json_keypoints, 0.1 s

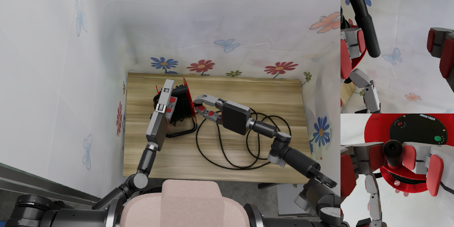R 561 -75 258, 46 81 -36, -42 -16 -90, 22. L 564 44 377, 96 -25 -14, 17 9 98, 106. Camera 33 43 1531, 35 0 -94, 4 -100 1
{"right": {"points": [505.6, -172.5, 300.9, 569.6, -71.7, 276.8, 552.3, -78.2, 239.5]}, "left": {"points": [449.1, 74.3, 393.9, 574.7, 50.0, 438.7, 553.5, 38.8, 315.0]}}

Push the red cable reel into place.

{"right": {"points": [504.4, -172.9, 301.1, 566.7, -71.8, 274.0, 548.2, -78.6, 237.7]}, "left": {"points": [450.8, 75.5, 395.8, 576.4, 51.5, 440.8, 555.2, 40.0, 317.1]}}
